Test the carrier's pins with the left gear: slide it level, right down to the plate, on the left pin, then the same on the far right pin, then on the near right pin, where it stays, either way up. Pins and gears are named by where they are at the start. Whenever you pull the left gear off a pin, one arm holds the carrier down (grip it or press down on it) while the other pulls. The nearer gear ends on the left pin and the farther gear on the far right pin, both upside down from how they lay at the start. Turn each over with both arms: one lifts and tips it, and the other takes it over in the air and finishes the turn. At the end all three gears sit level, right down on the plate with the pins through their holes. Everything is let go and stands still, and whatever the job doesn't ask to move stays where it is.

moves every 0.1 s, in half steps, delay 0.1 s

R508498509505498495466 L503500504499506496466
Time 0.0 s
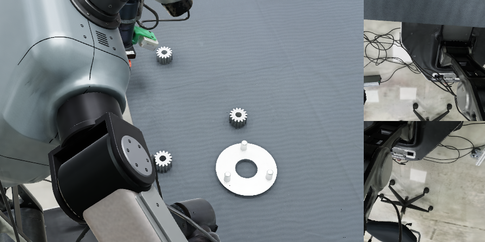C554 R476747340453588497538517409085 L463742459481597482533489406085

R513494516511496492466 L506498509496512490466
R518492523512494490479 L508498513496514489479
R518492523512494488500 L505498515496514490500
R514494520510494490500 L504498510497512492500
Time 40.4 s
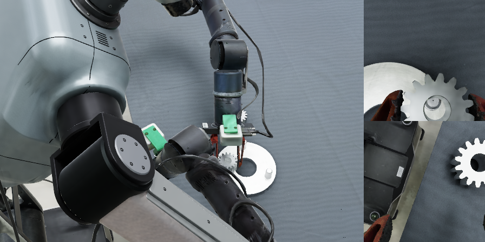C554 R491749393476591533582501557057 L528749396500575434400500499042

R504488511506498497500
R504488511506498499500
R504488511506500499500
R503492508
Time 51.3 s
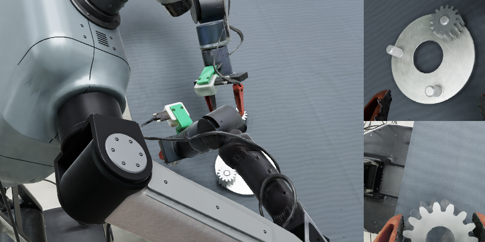C554 R498745403460586531587525542042 L530736422522573435416548525058

R530496487494512511490 L496496513502504489500
R529494489494514511490 L495498509502504489500
R529492491490516516490 L496498511504506485500
R533490492489516518490 L494498511505508483500
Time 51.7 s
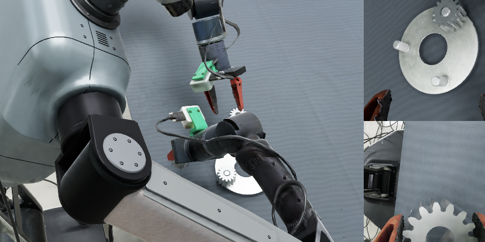C554 R502745400454583531587536532042 L530735424526572436422555530058

R528494495493510509490 L495500507502504489500
R526490498493510509490 L494500503502502489500
R526488498490514516490 L496500503506504485500
R535486500491516518490 L494500503507506483500
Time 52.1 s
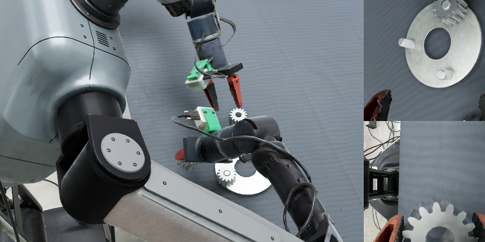C554 R506744399448580529585547522042 L529734425532571437429562533058

R537488502489516518490 L494502503507506483500
R537486502487518518490 L494502501507506483500
R535486504489518518490 L494502501507506483500
R534484507489516518490 L496500499507506481500
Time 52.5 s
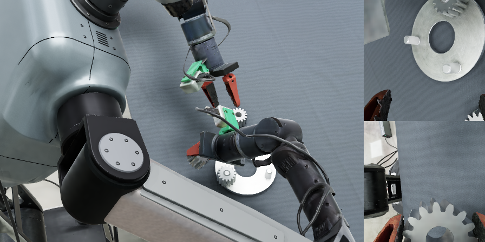C554 R512742400441575529580559508042 L529734425538569439439569540058

R534486507487516518490 L496500499507504481500
R530486507489514518490 L495500497505504483500
R528486509487514518490 L495498493507506483500
R526486512485514521490 L497498492509506482500
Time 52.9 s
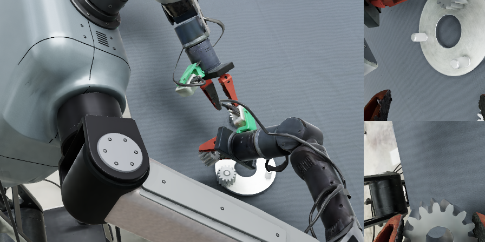C554 R518740400434570529571570494042 L530733425546566441450574545058

R525488514487514518490 L496496489505506483500
R525488516487514518490 L498494486505506483500
R525488516485514521490 L498494486507506481500
R525488514487514518490 L498494486505506483500
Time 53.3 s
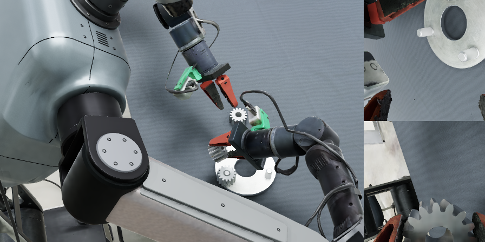C554 R523739402428563530560578480042 L530732424553563443462577551058

R523486516487514518490 L496496487505506483500
R525486516487514520490 L500494490507506481500
R523486516489512518490 L498496488505506483500
R523486516487512520490 L498494488505504483500
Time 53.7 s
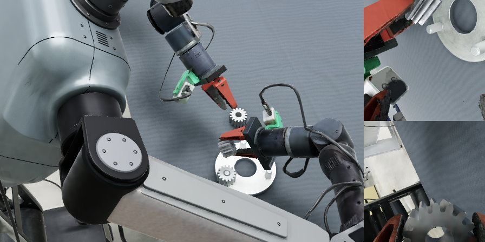C554 R527738404424557532547582467042 L531731423558558443475579556058

R523486516486514523490 L498494488507506483500
R521488519487514518490 L498496486506506485500
R517486517489512518490 L500498488506504485500
R515484516489510518490 L500498488506504485500
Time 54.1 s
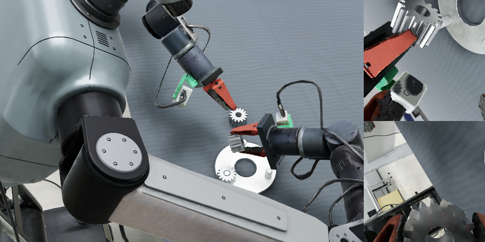C554 R532737407420549534532584456042 L532730422563554444486578560058

R515486516489510518490 L500498488504504485500
R512488512492508513490 L500500490504504487500
R508486513492508513490 L500502490505504491500
R508486511492506513490 L502500489503504491500
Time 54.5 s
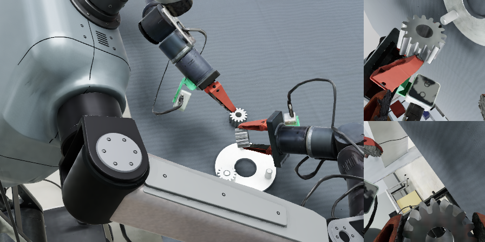C554 R535736409418544536521583448042 L532729420566550444495577563058

R508486513494506513490 L503502491502502489500
R506486513494506511490 L501504494503502491500
R504486511496506511490 L501504492503502493500
R504486510495504509490 L503502493503502493500
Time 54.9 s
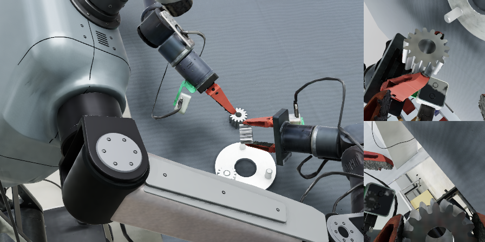C554 R536734410417540539513581443042 L532729419569547444501576565058

R503488508497502509490 L501502494
R503488508497502509490 L501502494501500496500
R503488508497504509490 L501502494501502494500
R503488508497504509490 L501504494501502494500
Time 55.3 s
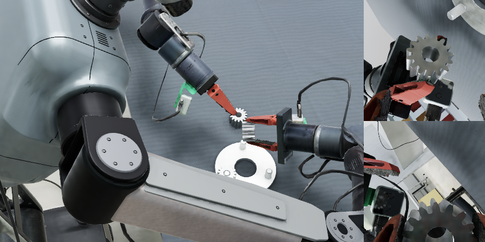C554 R538734411416538540508580441042 L533729418570545444504575566058

R503488508497504507490 L501504496503502495500
R503488508495504507490 L501504496503502495500
R503486508495504509490 L501502494501500496500
R504486510497504509490 L501504494501500494500
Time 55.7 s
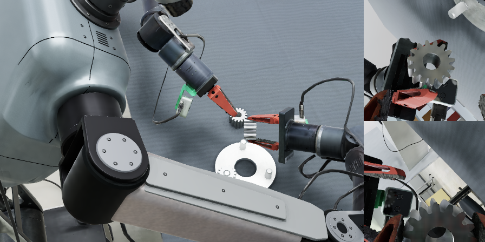C554 R538733412416536541503578438042 L533729418571543444508574567058

R503486508497502509490 L501504494501502494500
R503486508497502509490 L501504496503502495500
R504486510497504509490 L501502496503502495500
R501488508499502506490 L501502496
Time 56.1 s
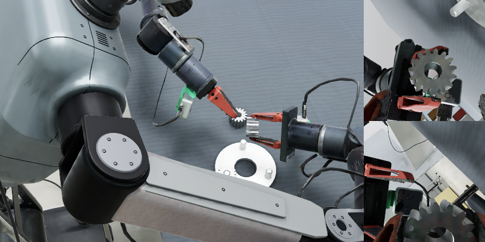C554 R540732413416534542498577436042 L534729417572542444511572568058

R501490504 L499504496
R499490504 L499502496
R498490502
R498490502
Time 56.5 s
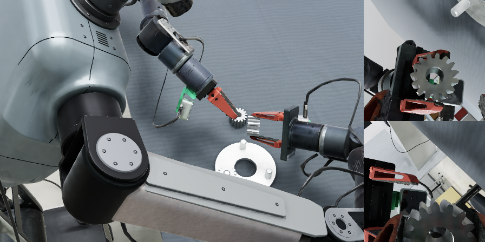C554 R540732413416533543498577436042 L534729417572541444512572568058

R498490502
R498492502
R500494502
R502496502
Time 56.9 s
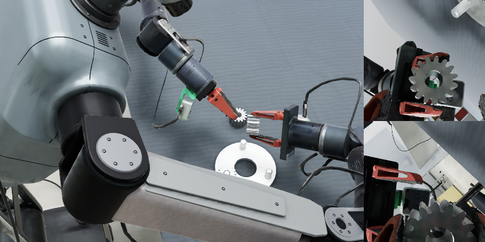C554 R539732413415532543497577436042 L534729417572541444512572568058

hold
hold
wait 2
L511504496502498498500
L521508490
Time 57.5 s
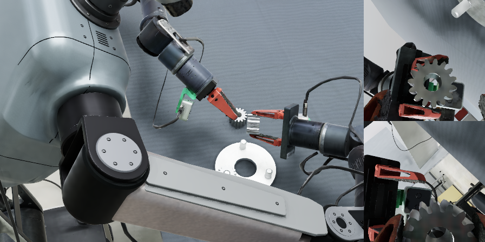C554 R540731414415532543497577436042 L534730417572541444512572569058

L526508485
L526506485502500500500
L521502490
L522500488
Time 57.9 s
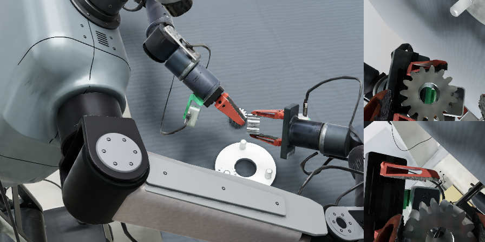C554 R540731414415532543497577436042 L538732414573541445512571569058

L526502487
L524500488
L519500491
L515500495
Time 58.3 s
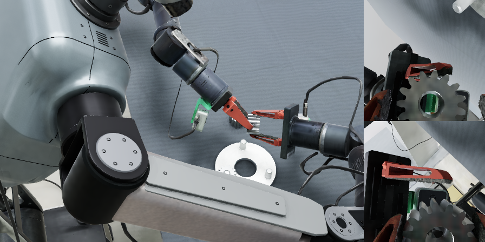C554 R540731414415532543497577436042 L542733412573542446512570570058

L510498498500500500460
L504496499500500500460
L502498500500500500460
L503500504500498500460
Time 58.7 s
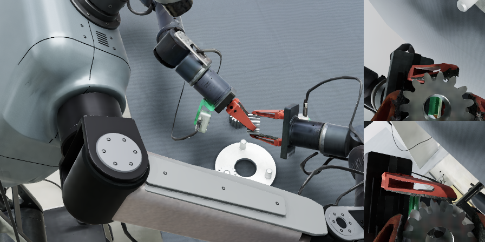C554 R540731414415532543497577436042 L543732412573541445513571570042

L502500502500498502460
L502500502500498502460
R500500500500500500516
R500502500500502500516
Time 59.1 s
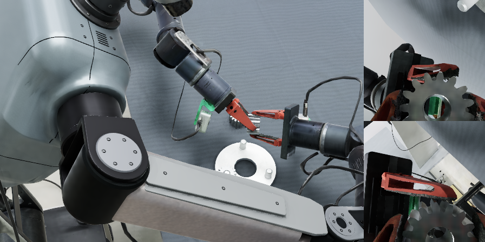C554 R540731414415532543497577436043 L543732411573542445512571570042

R500502500500500500514
R500506498 L499492496
R500506498 L497490494
R500504498 L499492496
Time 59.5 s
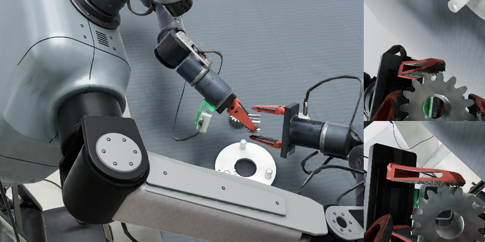C554 R540730414415532543497577436057 L544734412573543447510570571042

R498504498 L500494498
R509498494
R521494490
R528490487
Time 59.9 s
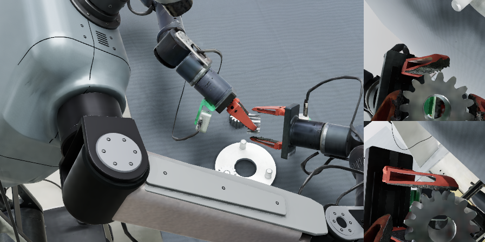C554 R541731413415532542497577436057 L544733412573543446511570570042

R529486489
R529486489
R529488489
R521490492
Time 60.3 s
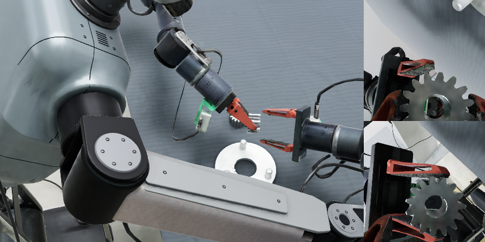C554 R547729410415532542497577436057 L544733412573542446511570570042

R519492493501500496500 L498502502495496507490
R522492488503496491500 L498504502492490513490
R528492483504496489500 L499508504491488518490
R520494488503498491500 L498506498494494513490
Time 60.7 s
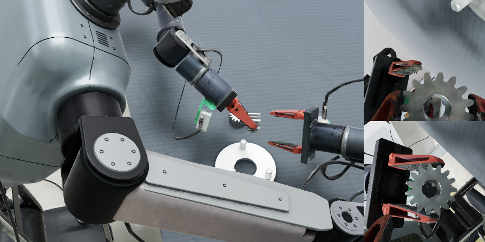C554 R550727408416535541501578437057 L544734413573545449501574567042

R514496489504494487500 L497506496491490518490
R512500486507490481500 L496508501484484525490
R511500484508490474500 L496508499482482527490
R508502485508488472500 L496510499485482529490
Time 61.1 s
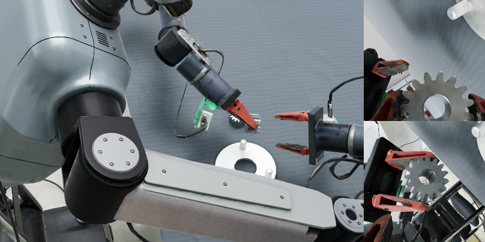C554 R552728406418543538514579441057 L543735414570552451483579559042

R506504485509488472500 L496510499485482529490
R502506486509488472500 L495508497485484529490
R500506486509488472500 L498510500485484529490
R499506484509486470500 L500510502484482527490
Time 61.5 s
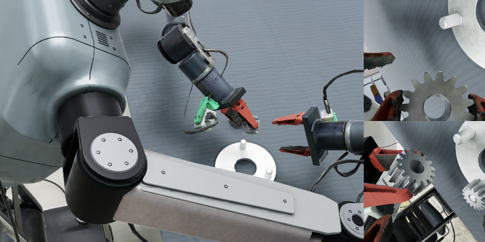C554 R551730404426558533538577449057 L542737414564561453456579543042

R499506484511486470500 L501512504485482529490
R500506486511486470500 L499516504485482529490
R500508486509488472500 L501512504485480529490
R498508486509486472500 L498512502485482529490
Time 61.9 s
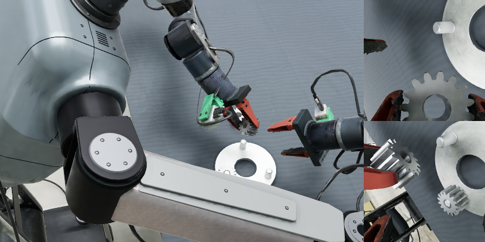C554 R551732402434569531555572458057 L541739415558567454437573528042

R495508485511486470500 L498512502487482529490
R495508485511486470500 L499514504485482529490
R497508484511486470500 L499514504485482529490
R498508486509486470500 L499514508485480529490
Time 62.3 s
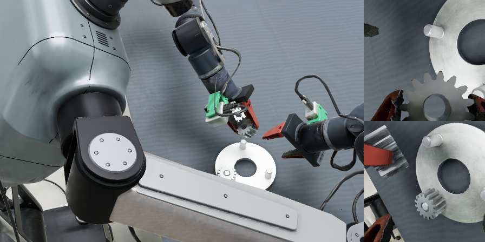C554 R550735400447579530573561469057 L540741415550572452421561510042

R493508485509486472500 L502514512485480529490
R491510485509488472500 L500514510485482529490
R496508489505494483500 L502510510493488517490
R494508489507492483500 L501510508493488519490
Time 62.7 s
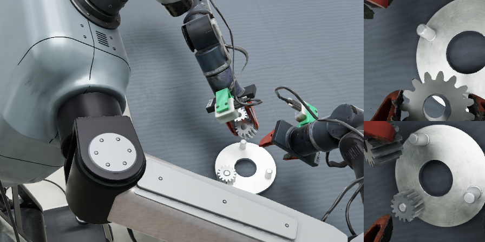C554 R550737398461587532587546480057 L540743416542576450411545494042

R494510489508488476500 L497514507486484527490
R489510486510486474500 L499512506485482529490
R492512487508488476500 L500514510487482529490
R492510487506494485500 L501510508491486520490
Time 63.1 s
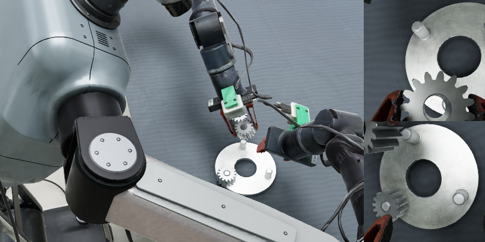C554 R549738397473590534594532490057 L539744416534577446406529481042

R492508489506494487500 L501510508493488517490
R494508489505492483500 L499510504491488520490
R492508489505492483500 L499510506489486520490
R493506493503496491500 L501508506494492511490
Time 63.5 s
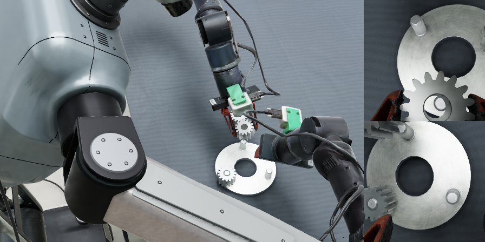C554 R549740396482591536598521496057 L539745416530577444405516472042

R494506491503496491500 L499510508496492511490
R495506493504494489500 L499510504494492515490
R492506491504494489500 L499510504492490515490
R494508491504494489500 L501508504492490515490
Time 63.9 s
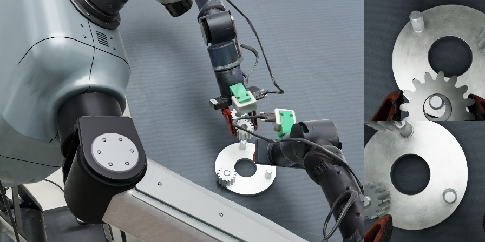C554 R548740395488592538599513500057 L539746416527577442406508467042

R494506491503496491500 L499508504494492511490
R493506493503496493500 L499510504497496507490
R495506495503496491500 L498512502
R495506493503496491500 L496514499499498506490
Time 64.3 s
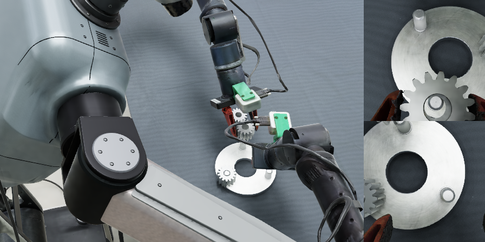C554 R548741394493591540600506503057 L539747417526576441407503463042

R493506493503496493500 L493514497499498506490
R494506491503496493500 L493514497499498506490
R495506493503496491500 L493514495
R495504493501496494500 L493514495
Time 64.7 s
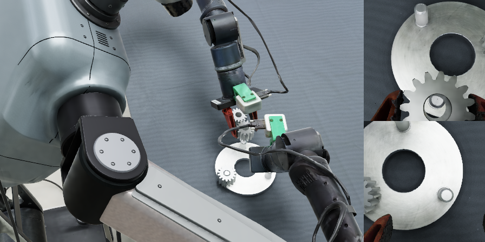C554 R548742394498591542600500506057 L539748417525577441407502462042

R493504495 L493510495
R497502494 L495508495
R497502496 L495506497
R497502496 L495506497
R497500496 L495506497
R500500498 L498504498
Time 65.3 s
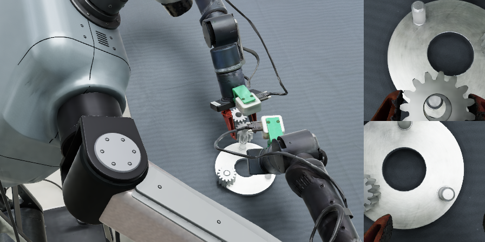C554 R547742393498591542600499507057 L539749417525577441407501462042

R500500498
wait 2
L500504498
L500506500
L500506500498500498490
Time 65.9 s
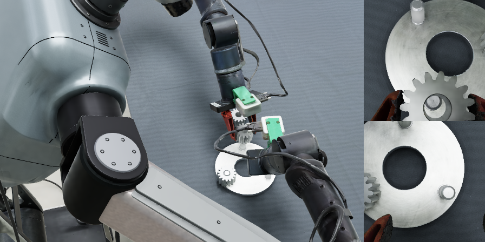C554 R547742393498591542600499507057 L538750417524577441408500462042

L500508500
L500510502
L501508504
L503508504
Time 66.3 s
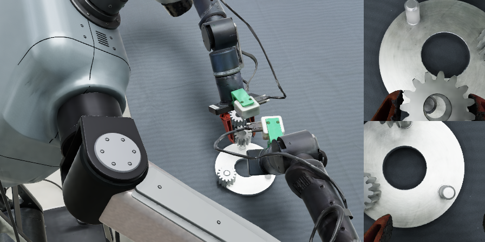C554 R547742393498591542600499507057 L538752416524576440407499462042

L503508504
L502508502
L502506502
L502504500
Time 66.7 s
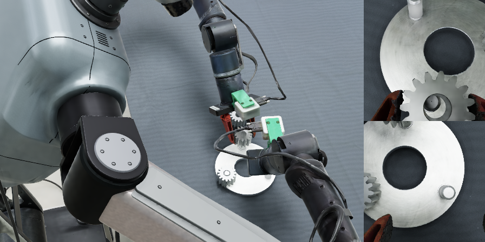C554 R547742393498591542600499507057 L538753416524576440408499462042

L502506500
L502506500
L502506500
L502508500
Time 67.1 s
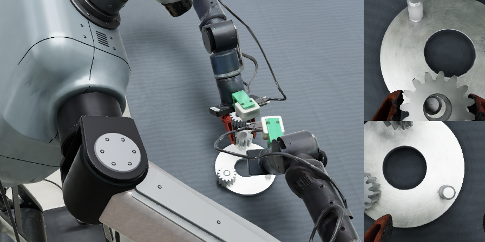C554 R547742393498591542600499507057 L539753416525576440407500462042

L500510500
L498512500
L500508500
L500508502
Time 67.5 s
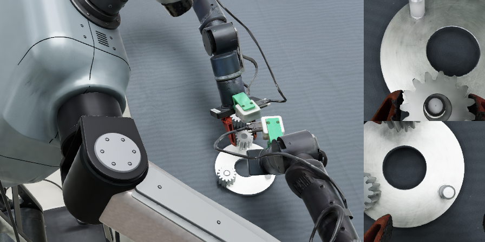C554 R547742393498591542600499507057 L539755416525576440408500462042

L500508500
L502508500
L502508500
L502508500
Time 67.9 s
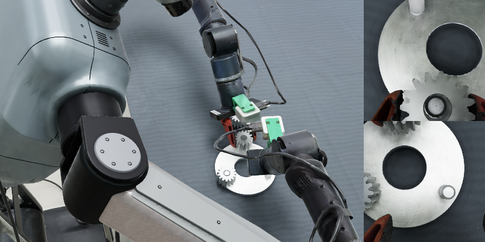C554 R547742393498591542600499507057 L539757416524576440408500462042

L500506500
L500506500
L500508500
L502508500
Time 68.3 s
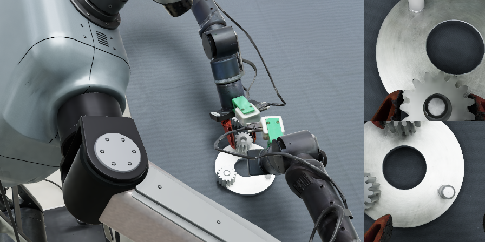C554 R547742393498591542600499507057 L539758416524576440408499462042

L502508500
L500508500
L500506500
L500506500
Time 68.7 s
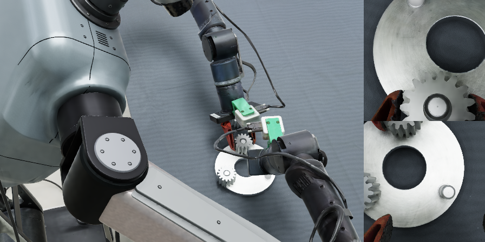C554 R547742393498591542600499507057 L539759416524576440408499462042

L500506502
L500508500
L500510500
L500506502
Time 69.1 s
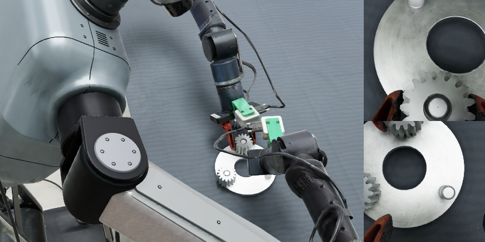C554 R547742393498591542600499507057 L539759416525576439407500462042

L500502502
L499502504
hold
L499502504
L501504504
L501504504
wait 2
L500502502502500500517
L500502502502500500517
L500500502500500500514
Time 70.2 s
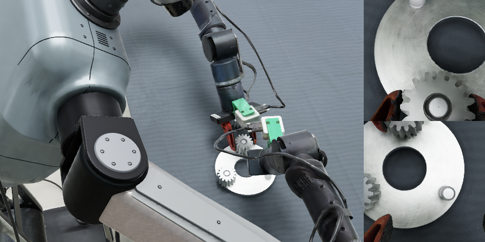C554 R547742393498591542600499507057 L539759416525576440407500462056

hold
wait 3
L499490504
L497478509
L496470513
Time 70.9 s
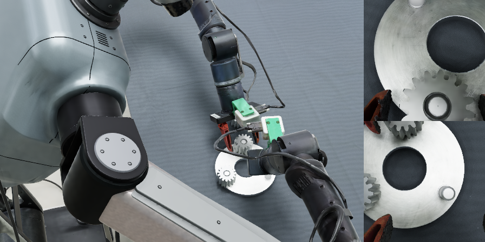C554 R547742393498591542600499507057 L539758416525576439407500463057

L498468514
L496470515
L496472515
L498478512
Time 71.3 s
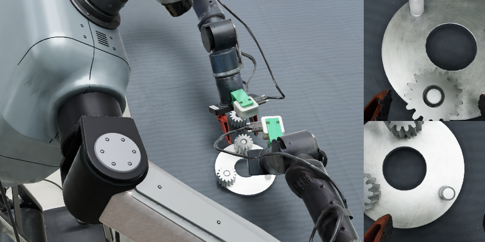C554 R547742393498591542600499507057 L538752418525575439407500463057

R499502508 L493480509505502493500
R499502516 L485478507510508486500
R498502523 L483474507509510482500
R497502521 L489478508508508487500
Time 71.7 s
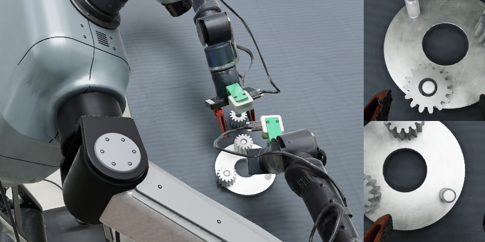C554 R547742394498591542600499507057 L536748419528576441406509467057

R498502525 L485486507510508486500
R497504529 L478488502511512482500
R496504535 L469488497511514480500
R496502525 L478496500506508489500
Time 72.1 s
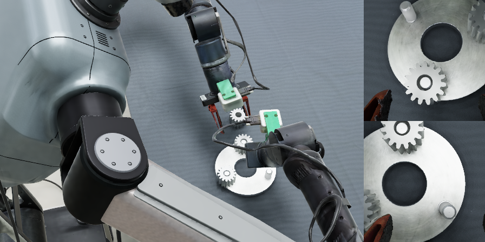C554 R547743399498591542600499507057 L533745419533577445406523475057

R496502525 L478498500506508489500
R497504529 L478498500510510484500
R496504535 L469498495510510484500
R495502529 L475498496506508489500
